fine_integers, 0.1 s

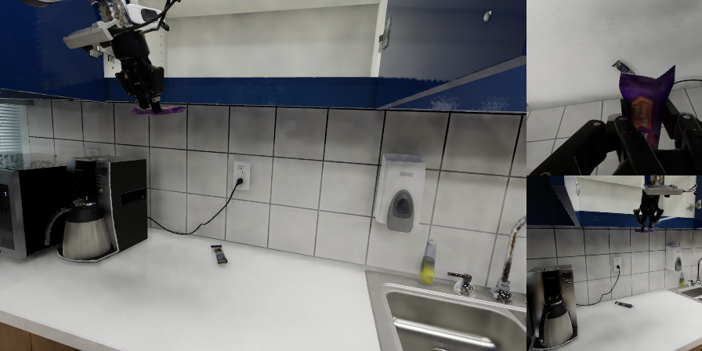R 464 84 542, 35 -9 -93, 19 98 -3, 33. Camera -79 -361 498, 95 26 -16, 28 -96 6
46448,8422,54198,2565,27656,-882,3328

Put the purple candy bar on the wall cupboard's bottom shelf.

46724,9447,63794,210,27640,-83,30
